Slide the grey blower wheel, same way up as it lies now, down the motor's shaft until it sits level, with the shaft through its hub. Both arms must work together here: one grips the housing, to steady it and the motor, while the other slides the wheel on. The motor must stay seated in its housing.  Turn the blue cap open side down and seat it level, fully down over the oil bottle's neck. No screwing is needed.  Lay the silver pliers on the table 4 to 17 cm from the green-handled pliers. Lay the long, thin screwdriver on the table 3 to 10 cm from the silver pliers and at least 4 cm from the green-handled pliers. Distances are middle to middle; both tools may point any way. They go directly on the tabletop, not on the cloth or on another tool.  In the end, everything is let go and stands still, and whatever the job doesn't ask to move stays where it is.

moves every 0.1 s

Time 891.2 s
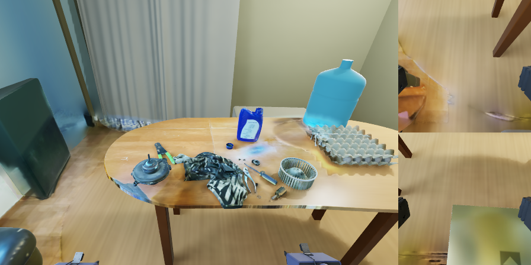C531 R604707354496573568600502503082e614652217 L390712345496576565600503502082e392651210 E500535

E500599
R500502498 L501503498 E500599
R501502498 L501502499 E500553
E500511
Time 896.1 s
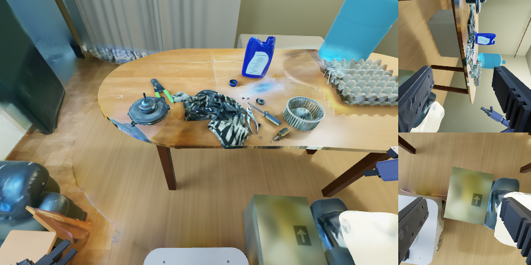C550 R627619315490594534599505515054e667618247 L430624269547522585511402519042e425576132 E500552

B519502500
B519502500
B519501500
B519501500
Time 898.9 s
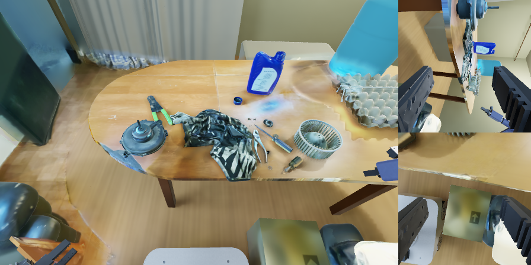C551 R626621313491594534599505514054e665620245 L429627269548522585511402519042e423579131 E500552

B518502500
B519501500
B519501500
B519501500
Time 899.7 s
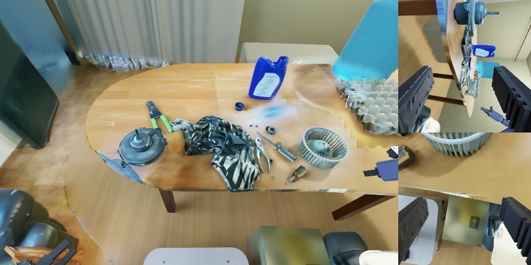C551 R625621315491594534599505514054e664620247 L428627272548522585511402519042e421579134 E500552

B519502500
B519502500
B518502500
B518501500
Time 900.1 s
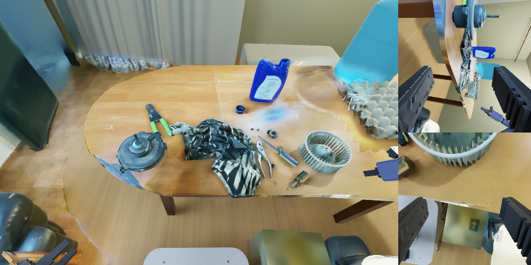C551 R626619314490594534599505515054e666618246 L429624270548522585511402519042e424576132 E500552

B518501500
B519501500
B519501500
B519501500
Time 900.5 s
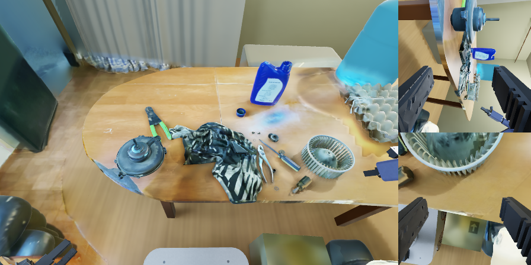C551 R625622311491594534599505514054e665620243 L428627267548522585511402519042e422579129 E500552

B519501500
B519501500
B519502500
B519502500
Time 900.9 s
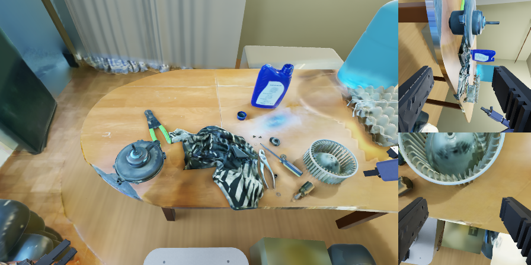C551 R622617312491594534599505514054e662616244 L425623268548522585511402519042e419575130 E500552

B519502500
B519501500
B519501500
B519501500
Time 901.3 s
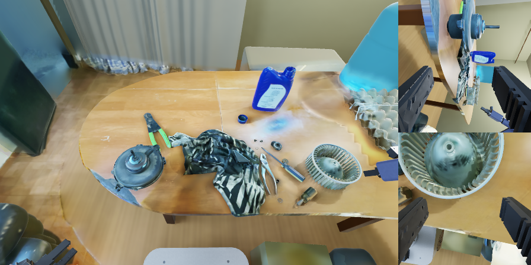C551 R628622317490594534599505515054e668620249 L432627271547522585511402519042e427579133 E500552

B519501500
B519501500
B518501500
B518502500
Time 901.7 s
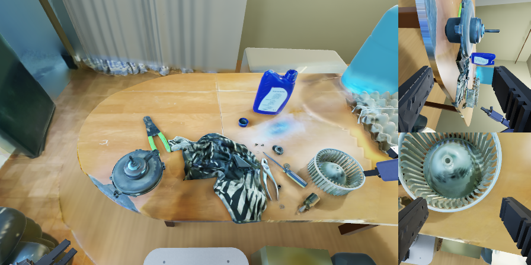C551 R624622306491594534599505514054e663621238 L427627263548522585511402519042e420579125 E500552

B518502500
B519502500
B519501500
B519501500
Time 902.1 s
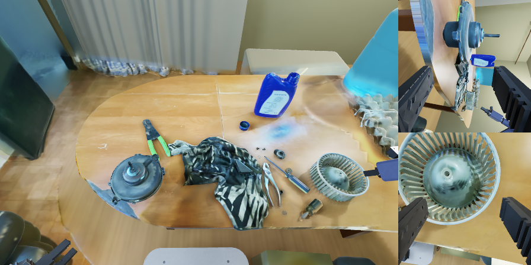C551 R624620313491594534599505514054e664619245 L427625269548522585511402519042e421577132 E500552

B519501500
B514501500
B509501500
hold
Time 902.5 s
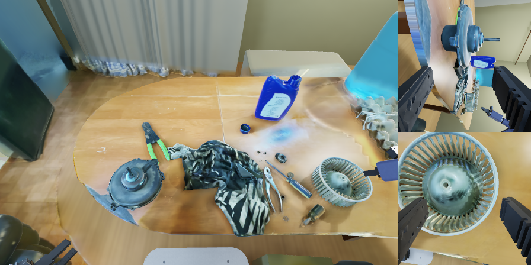C551 R625619313491594534599505514054e664618245 L427624270548522585511402519042e421577133 E500552

hold
hold
hold
R506506505500500500495 L503503507
R511512510500500500495 L506507513
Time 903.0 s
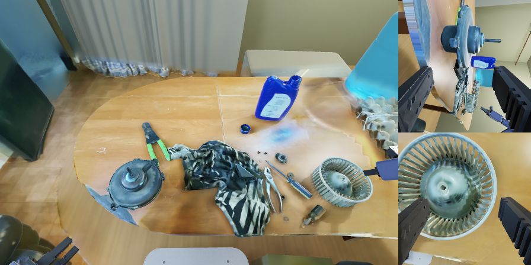C551 R626621315490594534599505514051e664618243 L428625272548522585511402519042e421579133 E500552

R517521515499500500488e516490477 L508508517
R521528519499500500489e517489475 L509509519
R514531510499500500487 L510509519501499500495
R504531502500500500490 L510509519501499501495
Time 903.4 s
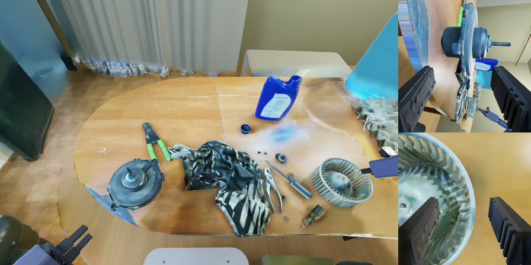C551 R633632321491594534599505514035e668617234 L432630280548522585511402519040e421589137 E500552

R501527499500500500495 L509509519
R500522499 L509509520
R500519500 L509509520
R500516500 L509508519
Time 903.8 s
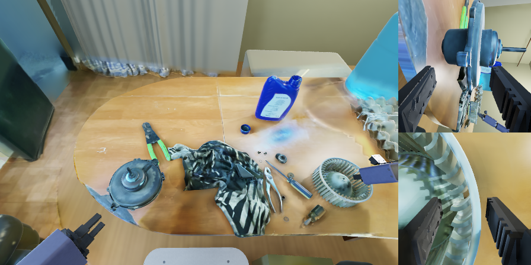C551 R633641321490594534599505514032e665620229 L436634288548522585512403519039e423598143 E500552

R500508500500500500490 L508507516
R500502500500500500490 L506505513
R500500500500500500482 L503503507
R500500500500500500483 L501500502e495503500
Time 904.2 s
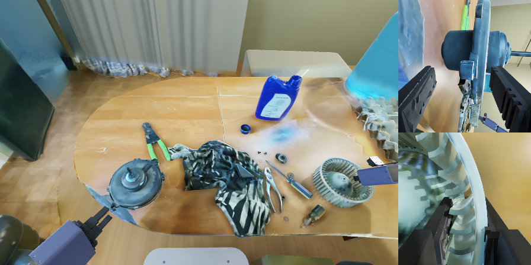C551 R633643321490594533599505514016e665621227 L438636292547522585511402519039e424603147 E500552

R500500500500500500487 Le494501499
R500500500500500500492
R500500499500500500492
R500500500500500500492
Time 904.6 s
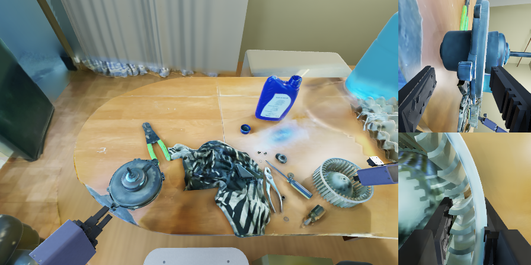C551 R633643321490594533599505514016e665620228 L438636292547522585511402519039e423604147 E500552

R500489500 L501501503
R500478499 L503502506
R500464501 L504502507
R500453501 L504502506
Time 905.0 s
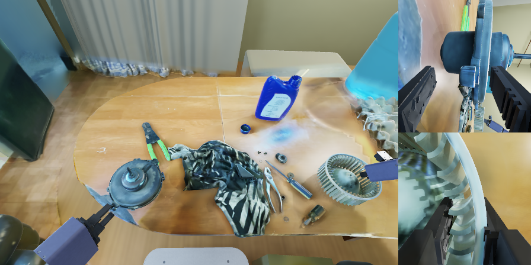C551 R632632320490594532599506514016e668616235 L439637294547522585512402519039e424605148 E500552

R491449501500498500490 L502501503500500500490
R482448502501497500490 L500500501500500500490
R460460503501494500490e520456539 L500499500500500500480e492502499
R440472505501491500490e515453543 L500499500500500499480e491501498
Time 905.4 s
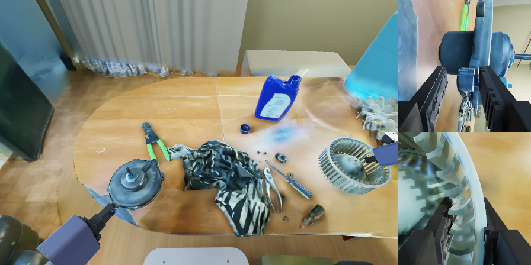C551 R619613321488594532598506520016e672604252 L440636295547522585511402519019e424606148 E500552

R432483503500490499490 L500500500500500500484
R427488505501489499490 L500500500500500500487
R422489505501488500490 L500500500500500500488
R422489505501489500490e450494560 L500500500500500500493
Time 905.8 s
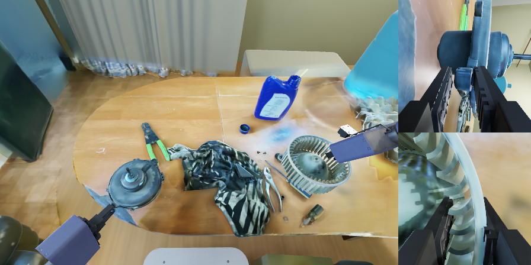C551 R588609323483594530593505536016e658599277 L439636295547521585511402519015e423606148 E500552

R422489504501489500490e450487555 L500500500500500500493
R424490504500489501490 L500500500500500500493
R422490504500488501490
R422490503500489500490e441483539
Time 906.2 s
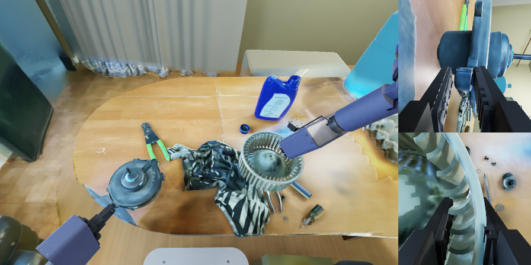C551 R555605324479594527586506550016e633596297 L440636295547521585511402519015e423606148 E500552

R422490503501489500490e444477534
R423489502501489500490
R423490502500489500490
R424491502500489500490
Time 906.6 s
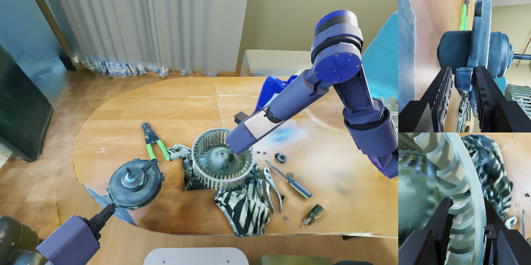C551 R523601326475594523577505563016e608588307 L440636295547521585511402519015e423606148 E500552

R427492501500491500490e444479512
R429493501500493501490e446479507
R435496501500495500490
R437497497500497500490
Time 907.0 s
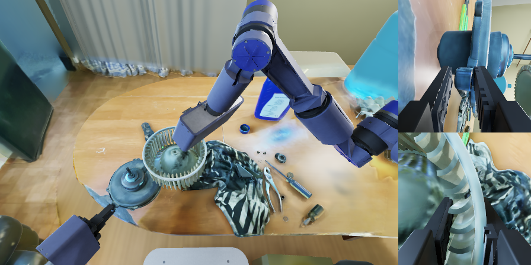C551 R493599327473594521571505570016e585580310 L440636295547521585511402519015e423606148 E500552

R439498496
R441499496 Le495501499
R446501497 Le495501499
R451504497
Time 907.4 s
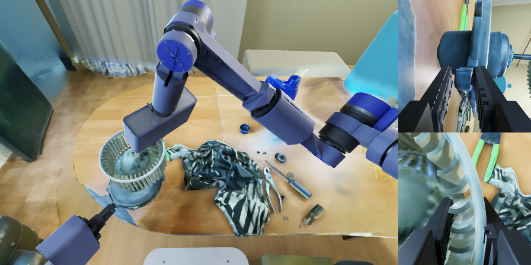C551 R469600326472594521571505571016e566575306 L439636295547521585511402519015e422606148 E500552

R471515498e476505489
R488523498e492516492
R496522499
R499518499
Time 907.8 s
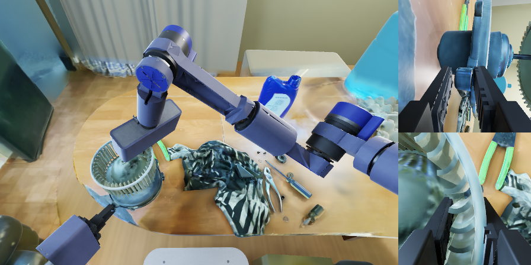C551 R464608325473594521570505571016e561578303 L440636295547521585511402519015e422606148 E500552

R500510500
R500502500
hold
hold
R498503501
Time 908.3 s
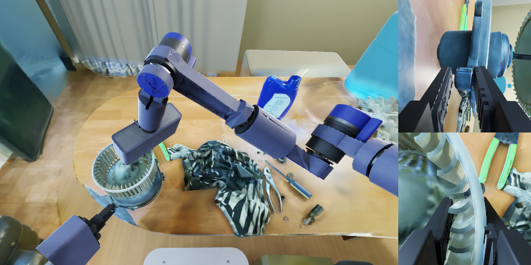C551 R464610325473594521570505571016e561580303 L440636295547521585511402519015e422606148 E500552

R497505503
R498507502
R499509500
R500510500
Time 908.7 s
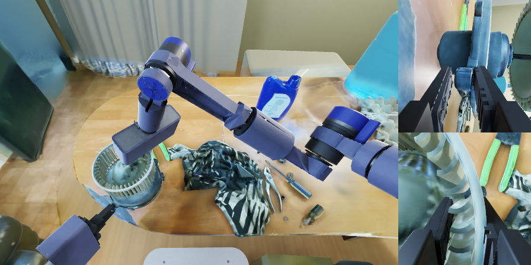C551 R463613326472594521570505571016e561581303 L440636295547521585511402519015e422606148 E500552

R500510500
R500512500
R500516500
R500517500
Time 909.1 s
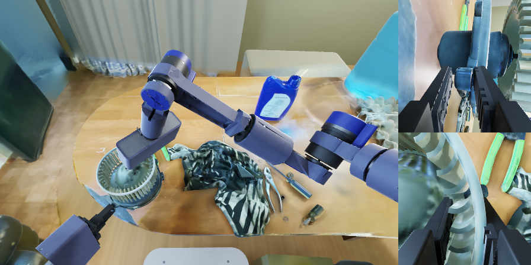C551 R463619326472594521570505571016e562584302 L439636295547521585510402519015e422606148 E500552

R500516500
R500513500
R500510500
R500505500
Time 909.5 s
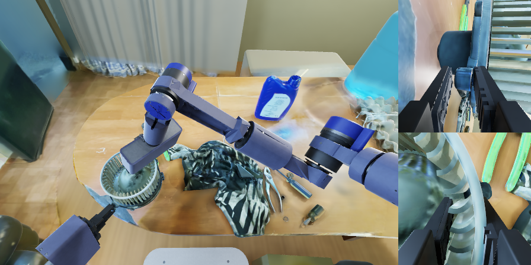C551 R463624326472594521570505571016e564587301 L439636295547521585510402519015e422606148 E500552

hold
hold
hold
R500499500500500500516
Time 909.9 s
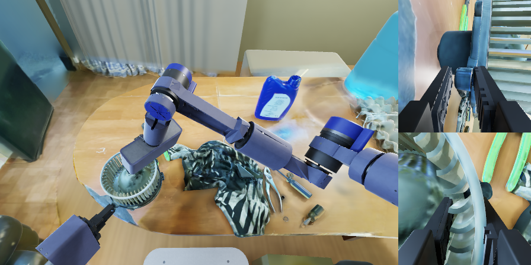C551 R463624326472594521570505571019e564587301 L439636295547521585511402519015e422606148 E500552

R500500500500500500516
R499500500500500500509
hold
hold
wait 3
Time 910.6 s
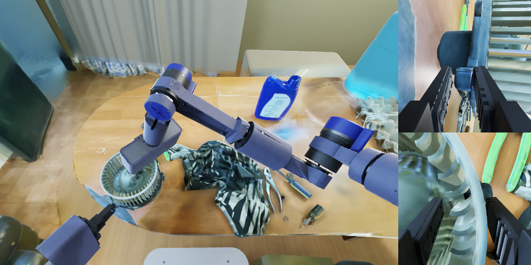C551 R463624326472594521570505571031e563586301 L440636295547521585511402518015e422606148 E500552

R500489500 L500500500500500500514
R500479500 L500500500500500500510
R504466500
R508457499
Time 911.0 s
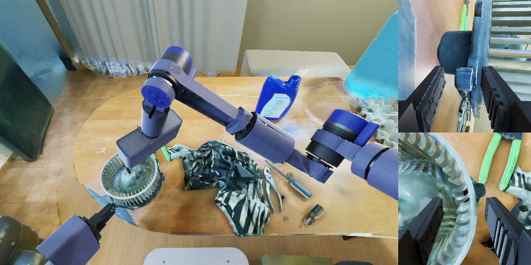C551 R464613326473594521570505571031e564583303 L440636295547521585511402518026e421606147 E500552

R535472498 L496498493
R560491496502501500500 L492496485
R571503496502502500500e556530505 L488495480
R574508496502502501500e560533499 L487493477
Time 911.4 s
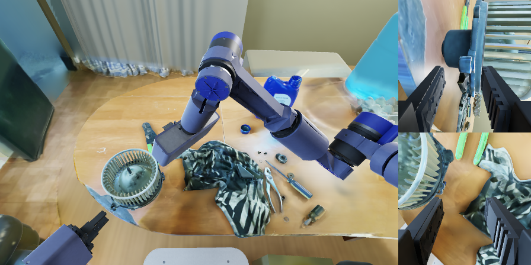C551 R488609323472593523571504570031e582588306 L436635288548522585511402519026e417599142 E500552

R575511496 L485488473
R575511495501502500500 L484484470
R576511496502502500500 L485483471
R576511496502502500500 L485482473
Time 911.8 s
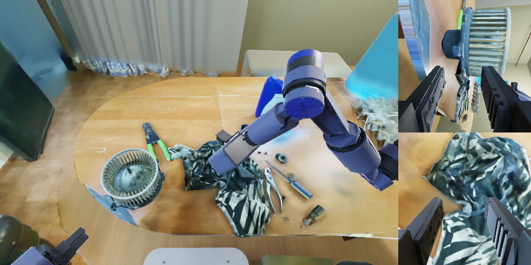C551 R520613321472592526573503569031e611597302 L429628276547522585511402519026e413585134 E500552

R576510495502502500500 L489486480
R576511496502502499500 L493492487
R576510495502502500500 L497497493
R577510496501503500500 L499499498
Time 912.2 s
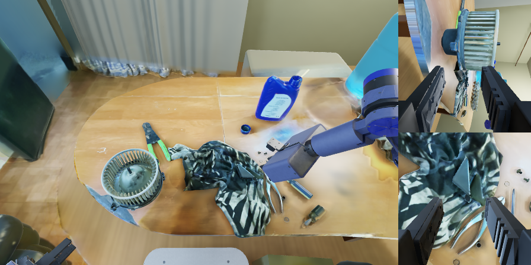C551 R552617319472591529574501567031e643598288 L426625272548522585511402519026e412577131 E500552

R576510495501503500500e578491444
R573510494e575481436
R557523495501502499500
R540534497
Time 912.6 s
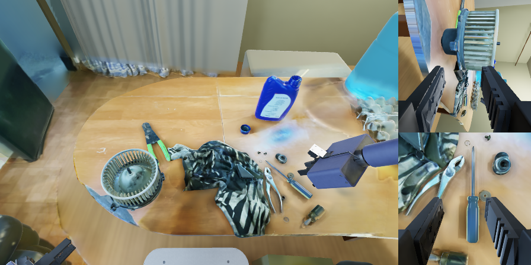C551 R578624317472591532576500566031e671593265 L426625271548522585511402519026e412576131 E500552

R521538497
R507538499
R501529499
R500519499
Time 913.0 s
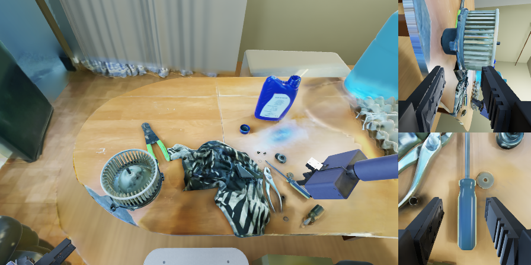C551 R582637317473591532576500565031e676594255 L426625271548522585511402519026e412576131 E500552

R500509500
R500503500
hold
hold
R501508499501501501500
